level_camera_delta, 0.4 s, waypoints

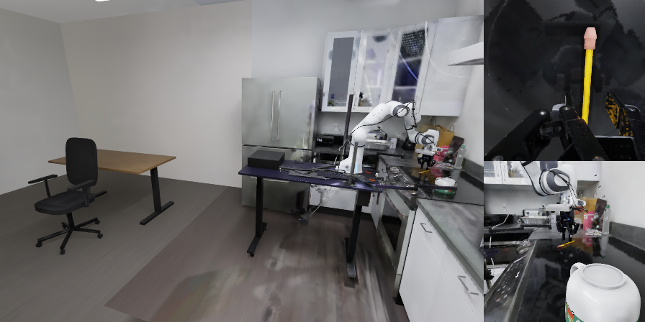R 1624 653 2041, -3 100 -1, -45 0 89, 40. Camera 687, 0 27 96, 100 0 0

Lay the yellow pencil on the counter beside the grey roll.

R511522503501500498501
